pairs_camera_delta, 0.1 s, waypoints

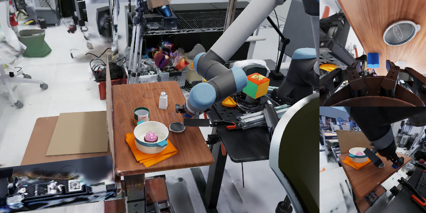R 127 20 1069, -1 19 98, -100 -1 -1, 60. Camera 675, 2 -83 -56

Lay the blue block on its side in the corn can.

position x=-1 y=+8 z=+44 rotation rx=+0.0 ry=+0.2 rz=+0.0 grip=+1
